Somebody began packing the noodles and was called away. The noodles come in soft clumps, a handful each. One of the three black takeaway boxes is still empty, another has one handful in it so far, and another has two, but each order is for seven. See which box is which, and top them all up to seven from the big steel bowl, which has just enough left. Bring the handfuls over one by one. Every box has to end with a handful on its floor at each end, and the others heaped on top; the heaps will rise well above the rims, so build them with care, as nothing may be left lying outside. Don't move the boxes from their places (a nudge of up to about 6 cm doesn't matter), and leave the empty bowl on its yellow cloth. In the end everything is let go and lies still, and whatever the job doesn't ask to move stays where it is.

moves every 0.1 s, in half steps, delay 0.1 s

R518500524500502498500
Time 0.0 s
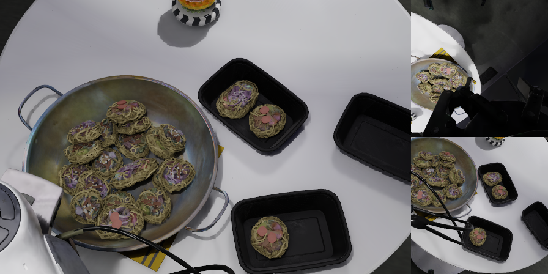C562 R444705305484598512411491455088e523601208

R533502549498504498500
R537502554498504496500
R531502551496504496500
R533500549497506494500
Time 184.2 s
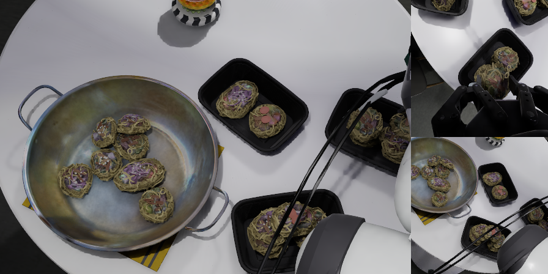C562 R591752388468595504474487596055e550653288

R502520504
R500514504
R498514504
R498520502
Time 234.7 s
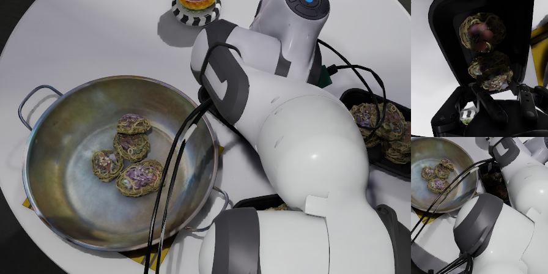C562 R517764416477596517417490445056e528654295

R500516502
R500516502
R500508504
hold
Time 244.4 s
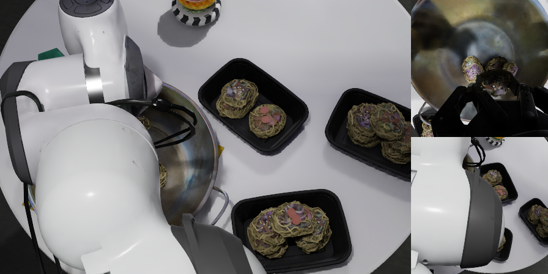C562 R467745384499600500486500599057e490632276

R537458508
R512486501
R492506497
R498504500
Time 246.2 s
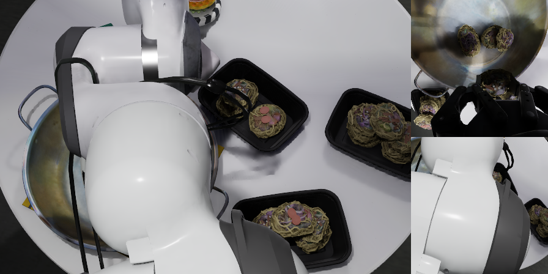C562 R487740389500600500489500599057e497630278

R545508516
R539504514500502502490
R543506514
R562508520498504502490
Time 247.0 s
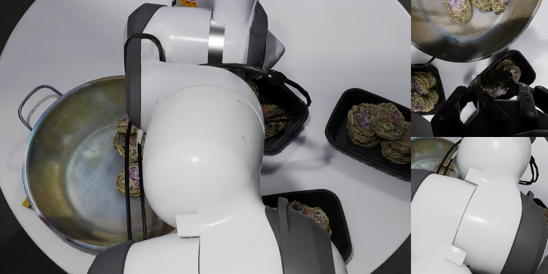C562 R510743397500600500493500600057e504635284

R552508519
R537508516
R535516511498502502490
R531522513
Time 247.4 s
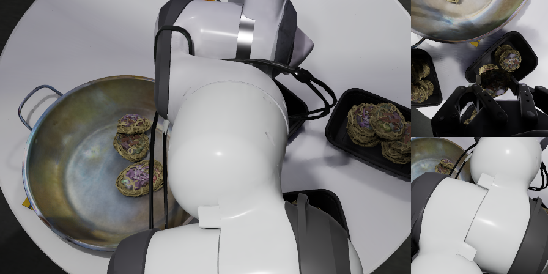C562 R521745400501600500494500600057e509639288

R541536516
R537542514500502502490
R515542509
R507542507
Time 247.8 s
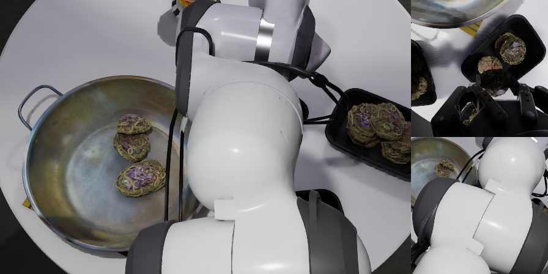C562 R529752402500600499496501600057e511645291

R504542504
R504538504
R498520504
R498516504
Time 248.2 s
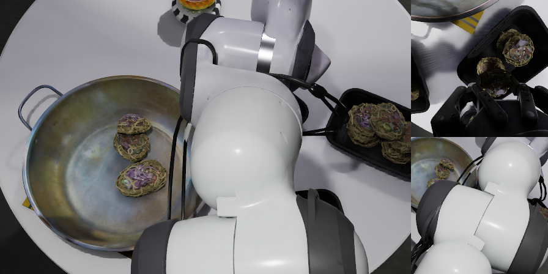C562 R530760403501600499496501600057e512649293

R498516502
R498522502
R498516504
R498510504
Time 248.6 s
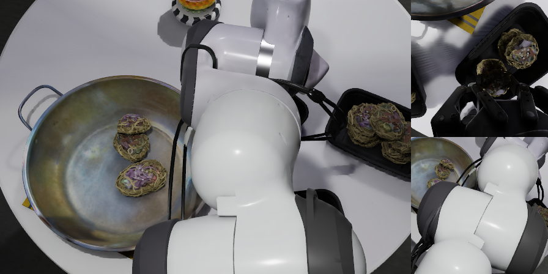C562 R530763403501600499496501600057e512651294

R498510502
R498518500
R498518502
R498510502
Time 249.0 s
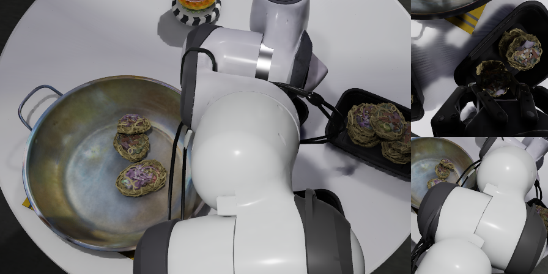C562 R530766403501600499496501600057e512652294

hold
hold
hold
hold
R498498502500500500514
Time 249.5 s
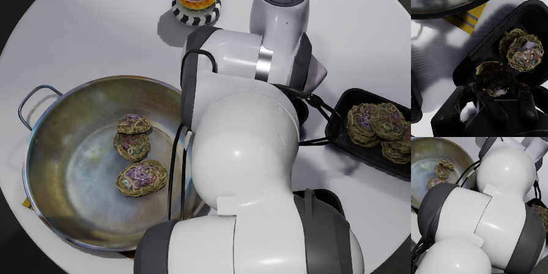C562 R530767403500600499496501600057e512653295

R500498502500500500513
R500500500500500500513
R500500498500500500506
R500482498
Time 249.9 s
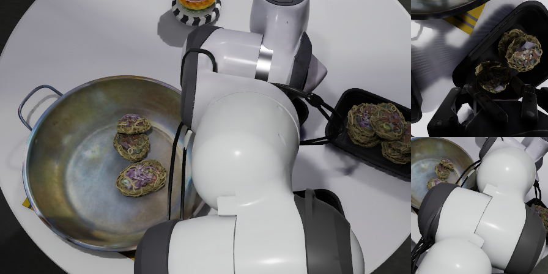C562 R530766403500600500496500600070e512653295

R500462500
R498434496
R497422494
R474422481500486500500
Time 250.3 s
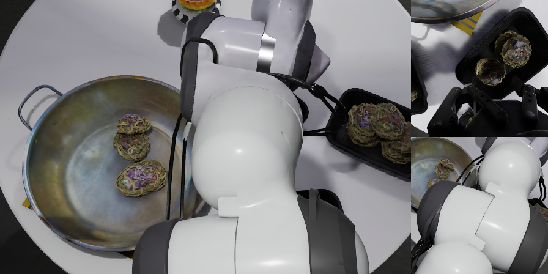C562 R530759403500600500496500600069e512649293

R454428472500472500500
R441454464500468498500
R443474464500470498500
R462496476500478498500
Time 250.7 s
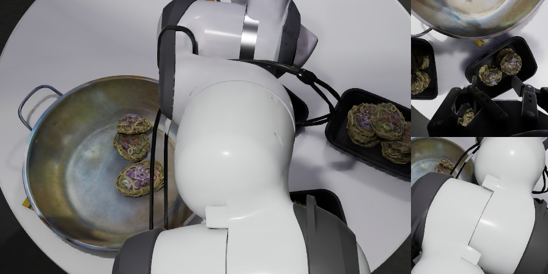C562 R520744398499600500477500597069e509637286

R460496476500476500500
R452490473500468500500
R441486466502468500500
R445488469502470498500
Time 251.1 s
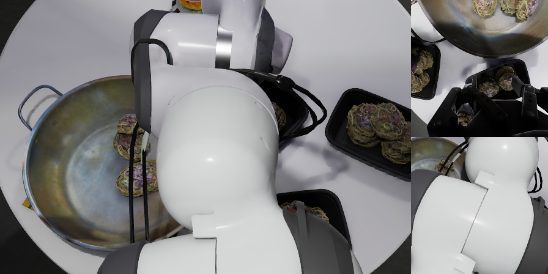C562 R509742393499600499457500590069e507632282

R456492472502472500500
R458494476500474500500
R462492478500478500500
R462492478500482498500
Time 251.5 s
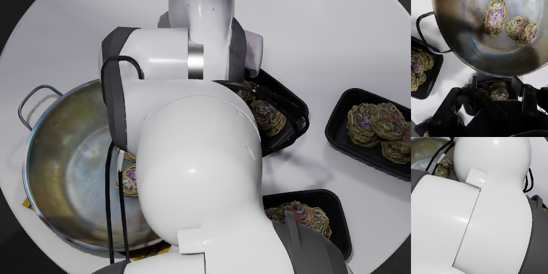C562 R499740387499600500439500580069e505627277

R466494481502484500500
R472496481502486500500
R485498489502492500500
R489496491500494498500
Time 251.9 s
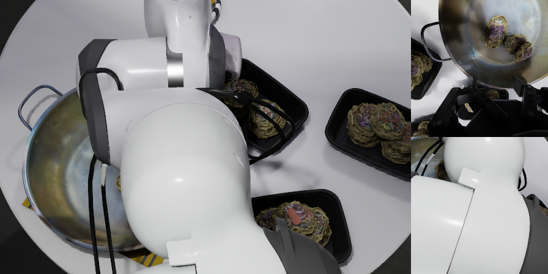C562 R492739384499600500431499573069e503625275

R487496493
R483496490500496498500
R491498493
R493498493500496500500
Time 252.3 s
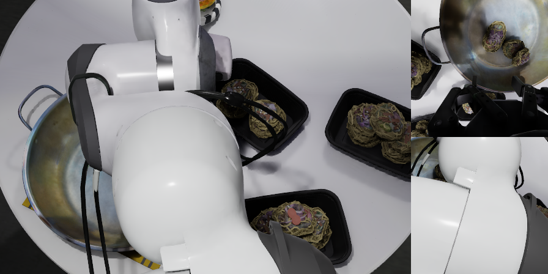C562 R489738382499600500429499570069e502624273

R493498493
R489498493500496500500
R489498493
R494498495
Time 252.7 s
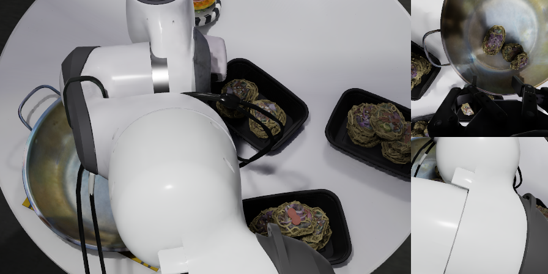C562 R487738381499600500427499568069e502623273

hold
hold
hold
hold
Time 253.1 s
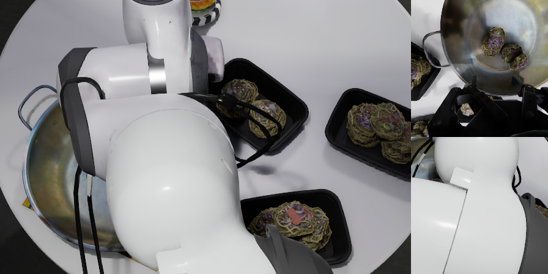C562 R486738380499600500427499568069e502623272

hold
hold
R482516518500490498519
R464532537500482498519
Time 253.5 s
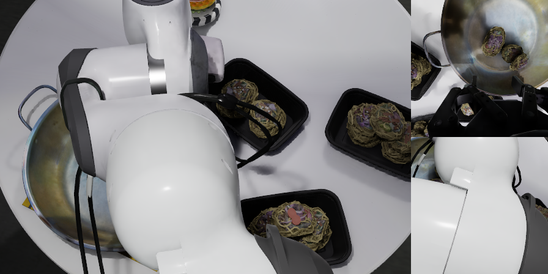C562 R486738381499600500426500567071e502623273

R467532533500488500516
R473530532498486498506
R469522533498478498500
R454532542498474498500
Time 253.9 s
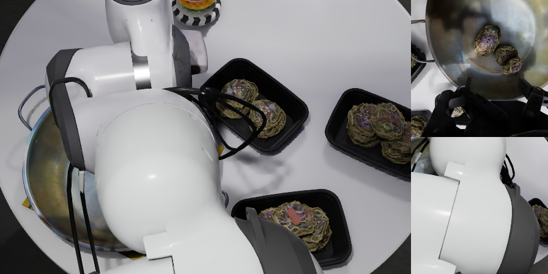C562 R480744387501600500418501558088e499630279

R458542542498476498500
R470534537498478498500
R471528531498480498500
R478534524498484498500
